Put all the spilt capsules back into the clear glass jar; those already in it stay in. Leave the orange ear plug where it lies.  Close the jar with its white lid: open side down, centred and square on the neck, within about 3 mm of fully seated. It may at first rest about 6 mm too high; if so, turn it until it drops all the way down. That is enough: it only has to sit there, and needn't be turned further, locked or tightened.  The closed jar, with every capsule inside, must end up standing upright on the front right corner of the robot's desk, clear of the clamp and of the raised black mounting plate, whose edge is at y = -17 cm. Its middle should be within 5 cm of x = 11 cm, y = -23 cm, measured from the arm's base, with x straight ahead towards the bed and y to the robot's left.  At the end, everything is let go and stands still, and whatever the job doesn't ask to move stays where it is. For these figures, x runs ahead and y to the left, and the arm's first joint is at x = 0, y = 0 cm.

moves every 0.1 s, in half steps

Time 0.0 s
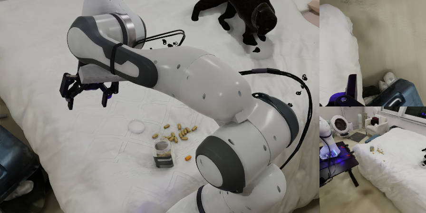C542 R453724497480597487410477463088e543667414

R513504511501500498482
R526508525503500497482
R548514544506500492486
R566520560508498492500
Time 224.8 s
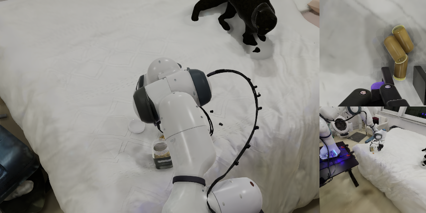C542 R513857601500600499462501593025e510721507

R499506496500500500474
R499506496500500500477
R499506496500500500488
R499506496500500500491
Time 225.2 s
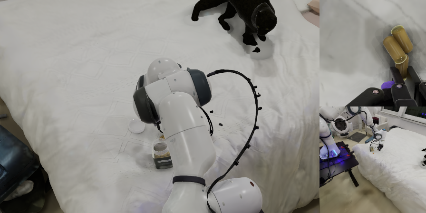C542 R513857601500600500462500593009e510721507

R499506496500500500491
R508500500500500500491
R515494505
R521480509
R524466515
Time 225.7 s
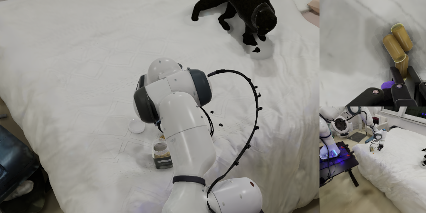C542 R513857602500600500462500593009e510721507

R518436514500496498491
R506410509499490496491
R492388485497474495491
R485376464493460489491
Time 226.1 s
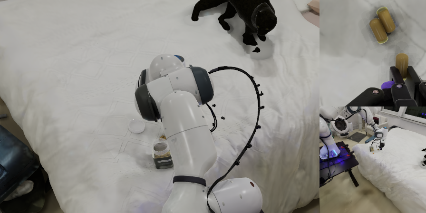C542 R514848606500600503456498590009e511717506

R484378440493452487491
R483384422494450485491
R485400405494448483491
R487410394494448483491
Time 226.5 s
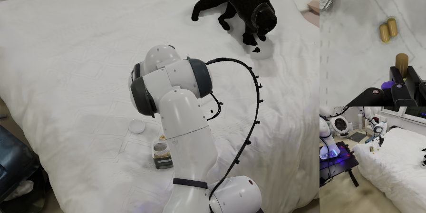C542 R511836602505600503437501578009e509707500

R487428386494448483491
R486440382496446484491
R488454380499448486491
R490464383499454488491
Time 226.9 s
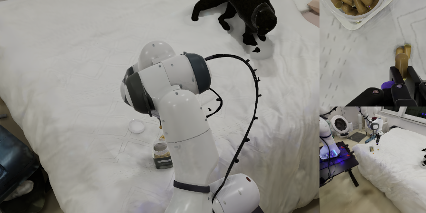C542 R506829588512599504417508556009e507695491

R494468397500462490491
R499470410500468492491
R501472426500472492491
R503472436501476494491
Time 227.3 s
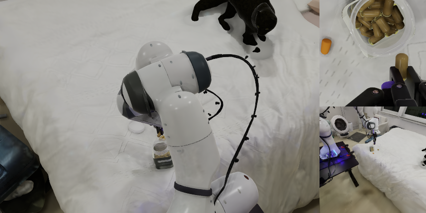C542 R503829577514599506410511542009e506689485

R505474445501480494491
R505474453501484496491
R507474461501488496491
R506476464501488496491
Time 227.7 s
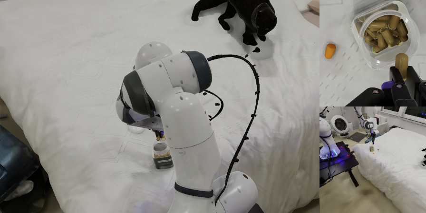C542 R502828573515599507407512535009e506687482

R506476466501488496491
R506476464501488496491
R506476466501490496491
R508476471501492496491
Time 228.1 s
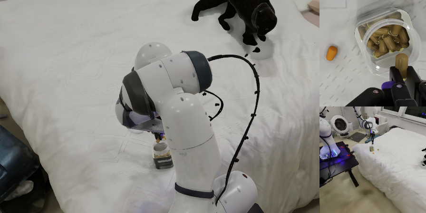C542 R502828570516598507406513531009e506686481

R507478478
R508478482
R510478483
R511478485
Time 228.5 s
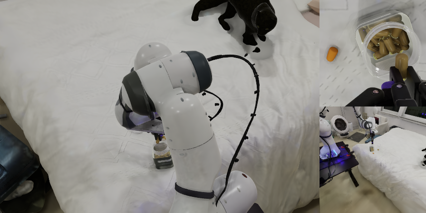C542 R502828570517598508406514530009e506685480

R511478485
R507480486
R504486489
R500492492
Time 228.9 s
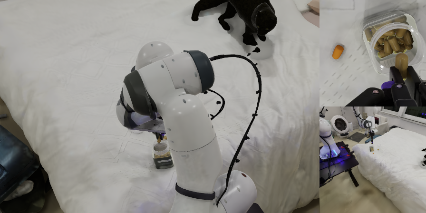C542 R503825568517598508405514528009e507683478

hold
hold
R500504502
R501504504
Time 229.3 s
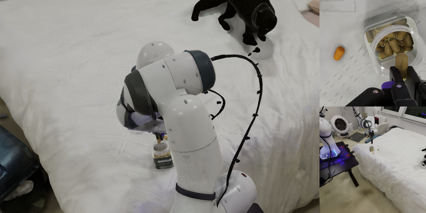C542 R503825567517598508405514528009e507682477

R501504504
R501504504
R501504504
R501504504
R499504504
R499504504
R501504504
R499504504
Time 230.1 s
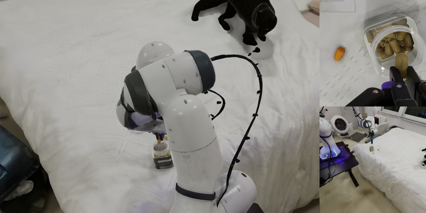C542 R503825567517598508405514529009e507682477

R499502504
R499502506
R499500506
R499500504
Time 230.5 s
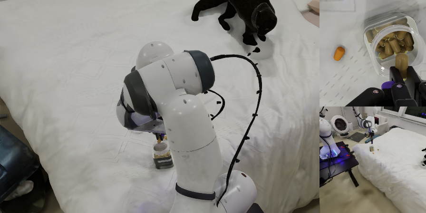C542 R503825568517598508405514529009e507683478

hold
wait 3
R501514498
R501530496
R502548491
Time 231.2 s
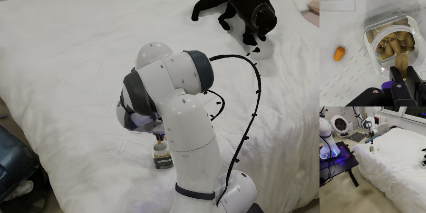C542 R503826568518598508405515529009e507683478

R500560490
R498560490
R495556489
R496536493501502506514
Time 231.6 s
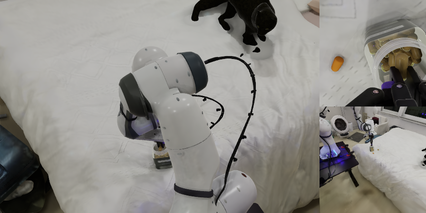C542 R504835567520598509405516528009e504688482

R495520495499502506507
R493508498499504506507
R493500498499502506500
R491500498
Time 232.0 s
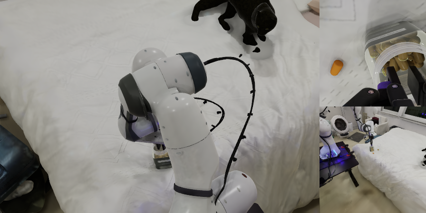C542 R504837566519598509406516529016e503689483

R491500498
R493498498
R497498497
R500496498
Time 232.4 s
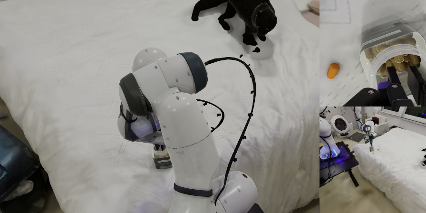C542 R503837566517598508406514530016e504689483

R500496498
R500496498
R498478500
R499460502
